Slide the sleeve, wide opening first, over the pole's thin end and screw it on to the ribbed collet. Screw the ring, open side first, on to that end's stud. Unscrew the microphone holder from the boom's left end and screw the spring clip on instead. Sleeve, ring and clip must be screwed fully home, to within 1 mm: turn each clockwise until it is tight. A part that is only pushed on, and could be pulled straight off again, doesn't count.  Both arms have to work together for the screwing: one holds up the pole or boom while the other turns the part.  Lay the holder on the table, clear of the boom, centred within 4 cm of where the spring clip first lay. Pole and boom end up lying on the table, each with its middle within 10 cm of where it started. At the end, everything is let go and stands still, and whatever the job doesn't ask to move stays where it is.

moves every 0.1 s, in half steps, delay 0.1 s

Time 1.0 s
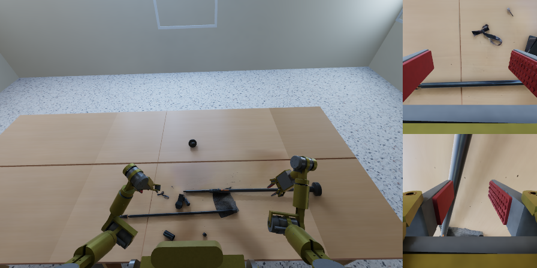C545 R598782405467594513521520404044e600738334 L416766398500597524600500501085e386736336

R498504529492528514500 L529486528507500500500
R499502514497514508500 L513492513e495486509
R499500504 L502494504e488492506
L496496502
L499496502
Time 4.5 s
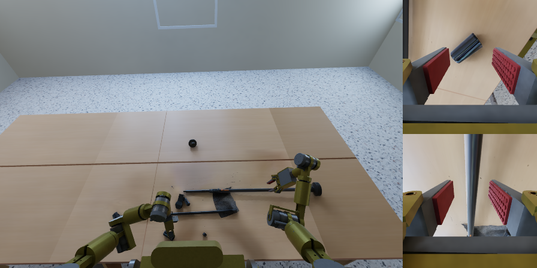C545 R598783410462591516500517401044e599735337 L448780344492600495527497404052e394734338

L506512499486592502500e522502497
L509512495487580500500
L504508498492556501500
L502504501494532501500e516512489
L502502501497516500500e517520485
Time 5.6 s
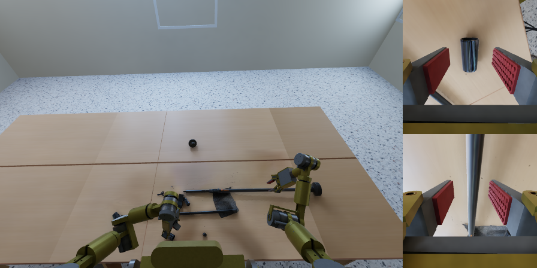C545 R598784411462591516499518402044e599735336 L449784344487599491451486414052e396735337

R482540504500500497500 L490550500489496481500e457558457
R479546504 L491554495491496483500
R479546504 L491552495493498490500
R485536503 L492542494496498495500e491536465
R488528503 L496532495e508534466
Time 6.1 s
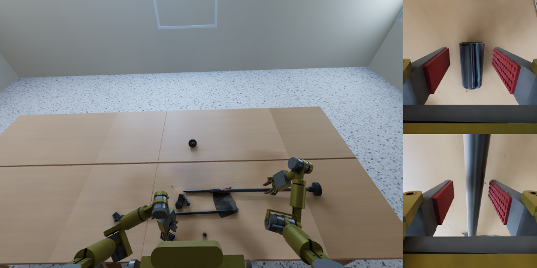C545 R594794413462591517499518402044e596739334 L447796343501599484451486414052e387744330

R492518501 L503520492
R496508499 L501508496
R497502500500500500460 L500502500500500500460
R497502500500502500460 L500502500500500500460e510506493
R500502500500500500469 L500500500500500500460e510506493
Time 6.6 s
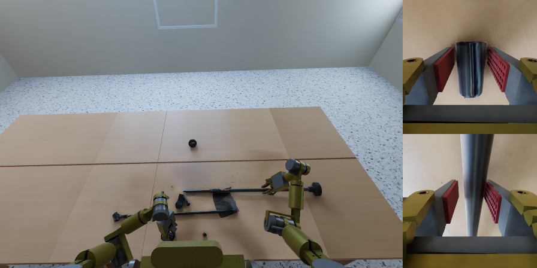C545 R592797413463591517499518402027e596740333 L446800343502599484451487414038e387749326

R500500500499500502479 L501500498500500500467
R500500500500500500479 L500500500500500500467
R500500500500500500479 L500500500500500500467
hold
hold
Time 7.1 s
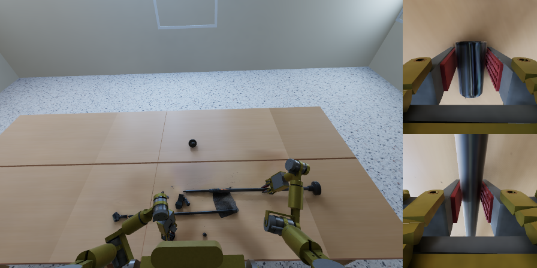C545 R592797413463591517499518402022e595740333 L447800343502599484451487414034e389749325

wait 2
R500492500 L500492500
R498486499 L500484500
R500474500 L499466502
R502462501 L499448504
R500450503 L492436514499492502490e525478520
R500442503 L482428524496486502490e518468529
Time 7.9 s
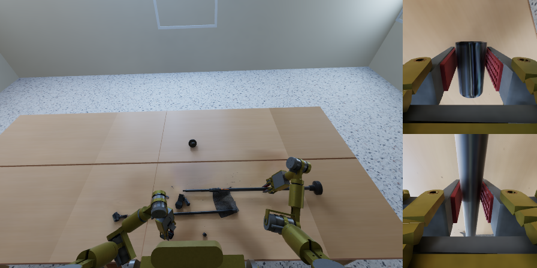C545 R592792412462591515499516401022e595738335 L445792343500599483453486413034e391746328

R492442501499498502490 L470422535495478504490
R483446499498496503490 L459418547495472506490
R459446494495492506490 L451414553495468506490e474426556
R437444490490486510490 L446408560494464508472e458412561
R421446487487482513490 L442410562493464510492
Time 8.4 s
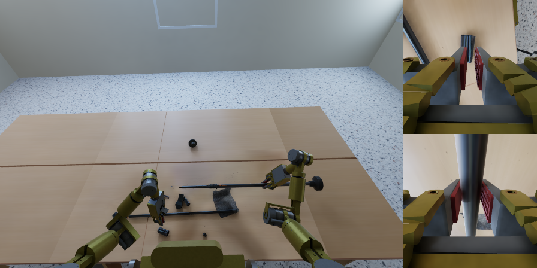C545 R586777410458590510502512401022e594731340 L435769354500597477477478405004e391734338

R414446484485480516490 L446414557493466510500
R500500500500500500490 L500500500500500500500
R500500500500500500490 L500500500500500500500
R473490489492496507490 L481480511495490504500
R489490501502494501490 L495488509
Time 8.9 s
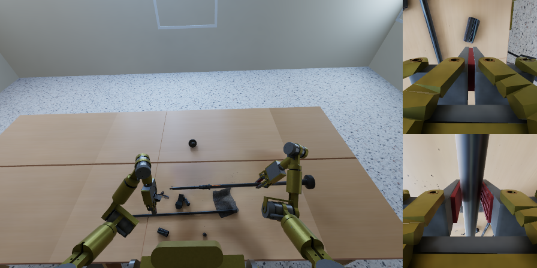C545 R575771408451587499510505401022e592724344 L427758361500596473494473404000e389723344

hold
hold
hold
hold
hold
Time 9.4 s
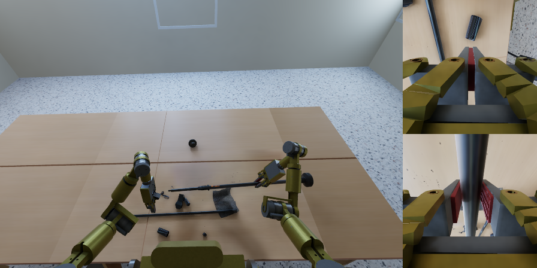C545 R574770408452587499511505401022e592723345 L427757362500596473495473404000e388721345

hold
L504510495503504500540
L509522489504508501540
L519544479508514503540e479514494
L528562474509520505527e476520492
L524574468510524507513
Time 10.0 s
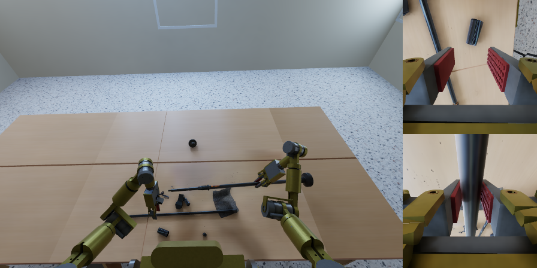C545 R574770408451587499511505401022e592723345 L431764359497597478487478403044e387724344

L530580465511526506506
L531576466511526506500
L530570468508524506500
L521548476505518504500
L511530483503510502500e523532477
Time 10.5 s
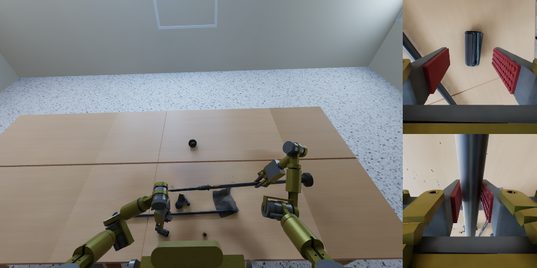C545 R574770408452587499511505401022e592723345 L438784351488599489466485407053e388734339

L505514491e519524482
L505504494
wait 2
L500504500
L498510499
L494524498
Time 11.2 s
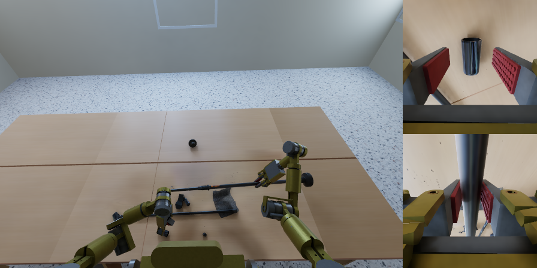C545 R574770408452587499511505401022e592723345 L440787349487599490464486408053e391738335

L492534497e502532474
L491540495e506538466
L496544492
L494536495
L494530495
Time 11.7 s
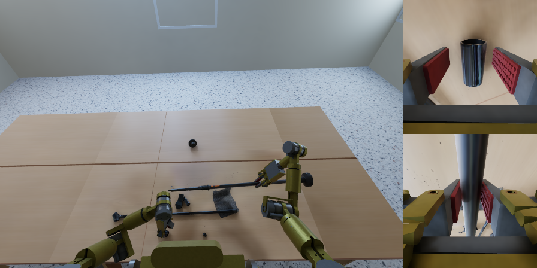C545 R574770408452587499511505401022e592723345 L438796349487599491463486408053e390744330

L497518498e514526475
L498508499e522526474
L504504495498500499460
L501502498500500500460
L500500500500500500460
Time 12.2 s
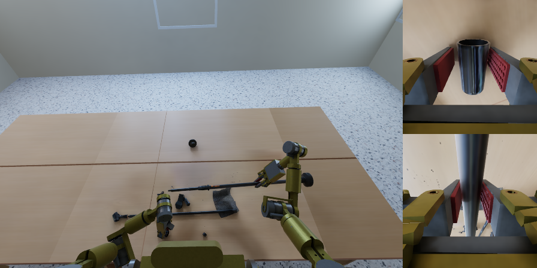C545 R574770408452587499511505401022e592723345 L437800348487599491463486408038e391748326

L500500500500500500467
L500500500500500500467
L500500500500500500467
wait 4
L500492500
L500486500
L499470502
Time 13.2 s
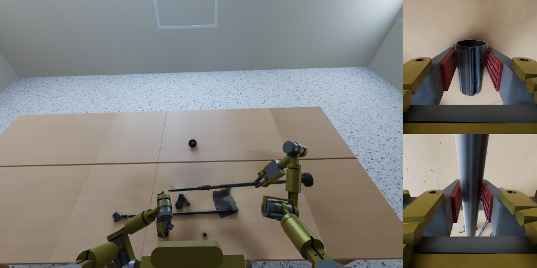C545 R574770408452587499511505401022e592723345 L437799348486599490463486408034e391748327

L499454502
L492432514497492500490e524472524
L483414525496484502490
L473404538495478504490
L465400546492472507490e496420560
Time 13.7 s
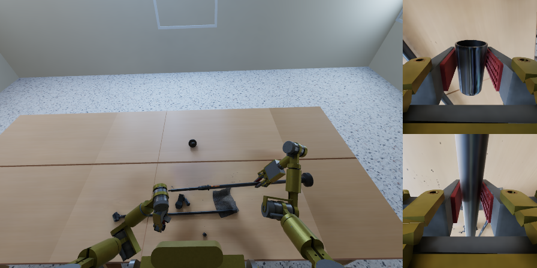C545 R574770408452587499511505401022e592722345 L433782352486598487472483406034e396740332

R490492497498498503490 L461398553491466508490e482402567
R478486496496494505490 L452394559491466508490
R456476491495490506490 L451390561493464510490
R435468486493488510490e489478511 L450386562491462511490
R430470486494490508490e484484508 L460400552491470511490e471368541
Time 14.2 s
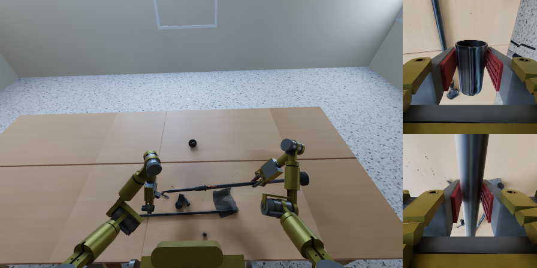C545 R567766406448585493516502401022e590719346 L421754366484595472506473404034e395716347

R436476488495494506490 L467418543494476511490e470378530
R446484488 L470444530497482508490
R459490491 L484466518499490504490
R474496495 L493484510
R485498496 L499494502
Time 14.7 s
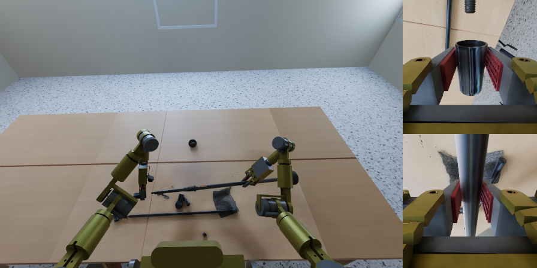C545 R553761404445583489520500402022e584718347 L414738374483592465524469408034e391693352

R494500498 Le487488500
Re511504499 Le489488501
Re513504500
hold
hold
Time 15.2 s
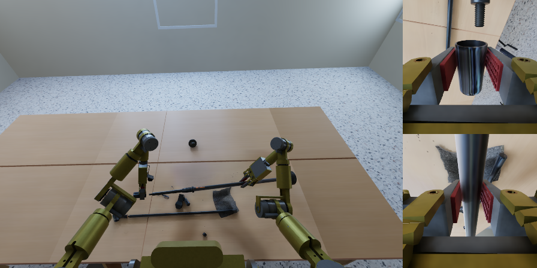C545 R551761403445582488521500402022e584719347 L414738374483592465524469408034e390691353

hold
hold
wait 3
R496500499 L501500498500498500490
R491498498 L501498498
R482496497 L501496496
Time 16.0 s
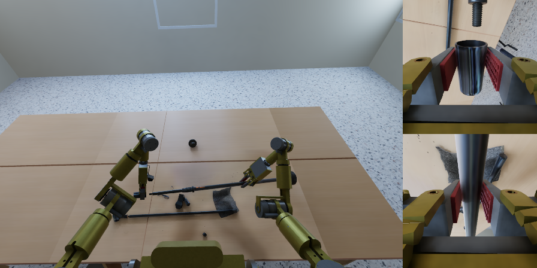C545 R551761403445583488520500402022e584719346 L414738374483592465525470408034e390691353

R476496494 L502494491
R472496494e497510498 L503496492
R469496494e500510497 L502498497e487490500
R470496492 L501500498499498502490e489484501
R466494492 L496502499500498507490
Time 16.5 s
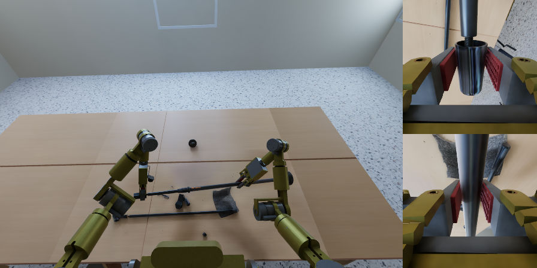C545 R544760402445583488520500402022e582721346 L415737373483592465524469408034e389691353

R466494492 L500506497498502509490
R466494492e500508497 L498508496497504510490
R463494492e504508498 L500508497497504510490
R469496491 L500506497498502509490
R468494493
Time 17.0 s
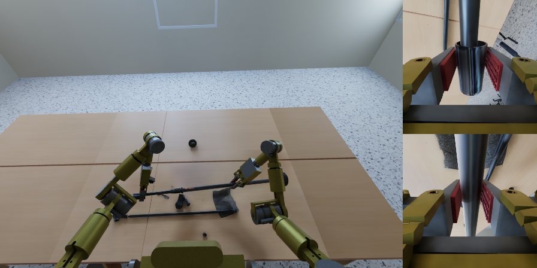C545 R536759400445583488520499402022e579722345 L413738372473589463526470408034e392689353

R468494493
R455492490e501506498 L507500500e492490501
R435490486e497508498 L506498502501498496490e489490501
R409492480 L511496506503496490490
R391488471 L514492505504496485490
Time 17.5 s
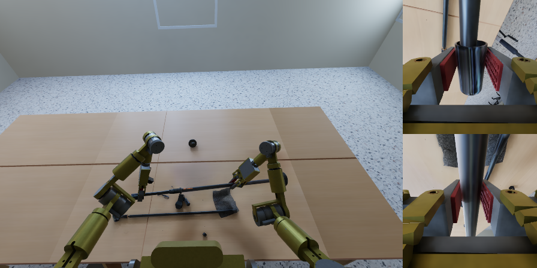C545 R538758400446583488520499402022e582723345 L412738372474589463526470408034e390688353

R500500500500500500490 L500500500500500500490
R500500500500500500490 L500500500500500500490
R488504496 L488498499502494504490
R497502498
hold
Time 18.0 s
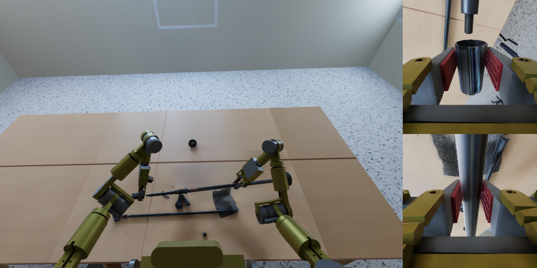C545 R540760400448584487520497402022e585722346 L412738373475590464529472409034e389688353

hold
hold
L501502498500500497490
L503502500
L506504499500502493490
L507508498500502490490
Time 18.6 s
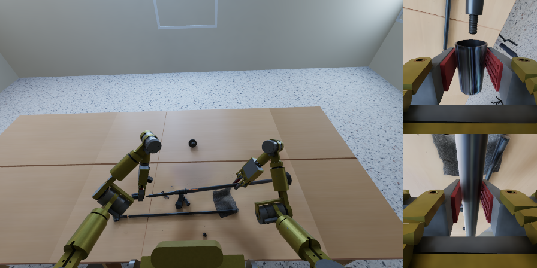C545 R540760400448584487521498402022e585722346 L412738373477590464528471408034e388689353

L510510500500502490490
L514508501501502488490
L513506500502500491490
L510504500502498494490
L509502502
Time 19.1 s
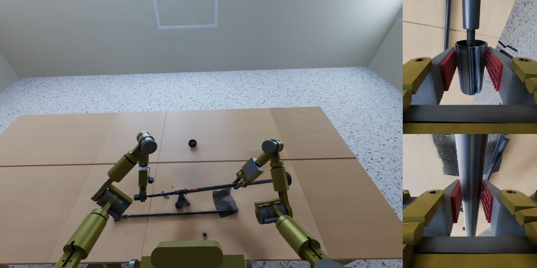C545 R540760400448584487521498402022e585722346 L415740373484592465525470408034e386692353

L504502501
hold
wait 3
L504500501
L507500500
L513502503
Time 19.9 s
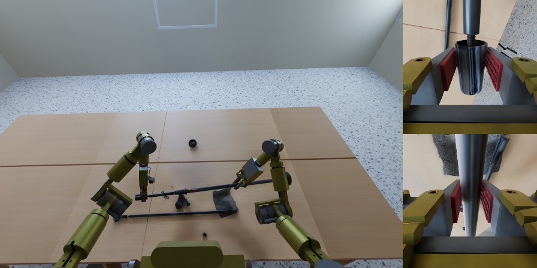C545 R540760400448584487521498402022e585722346 L416740373485593466525470408034e386692353

L521504506
L524504506499502502490
L525504504
L526506502498502506490
L525510504497504508490
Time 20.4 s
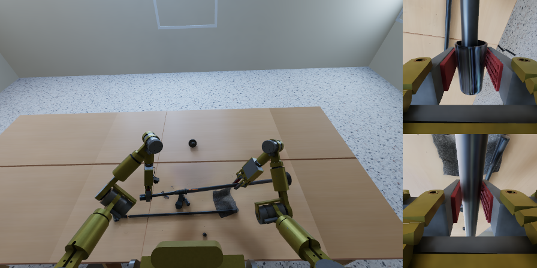C545 R540760400448584487521498402022e585722346 L422742373484592464525469408034e392690353

L526508502497504508490
L526508502498502509490
L523506503500502507490
L520504503
L513502503
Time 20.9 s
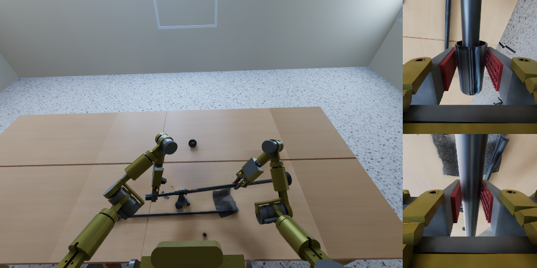C545 R540760399448584487521498402022e585722346 L428744374477590463524468408034e403686352

L507500500
hold
hold
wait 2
L502502501
L502502501499502502490
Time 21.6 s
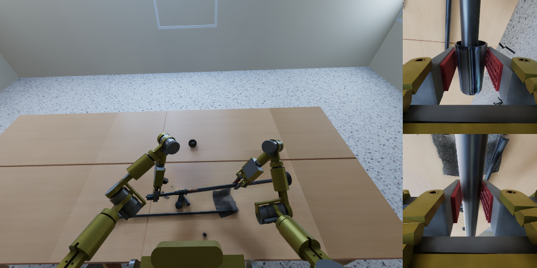C545 R540760399448584487521497402022e585722346 L430744375477590463524469408034e405684351

L506500502
L509500505
L510502503
L512502501500500503490
L512502501
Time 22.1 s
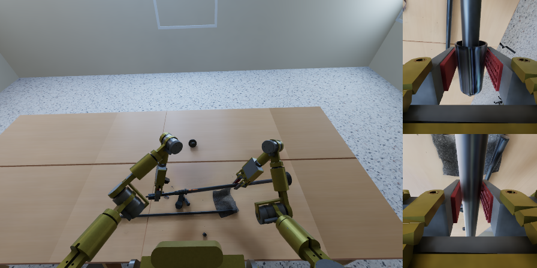C545 R540760399448584487521497402022e585722346 L431745376475590463524469408034e409683350

L514502501
L509502502
L507502498
hold
hold
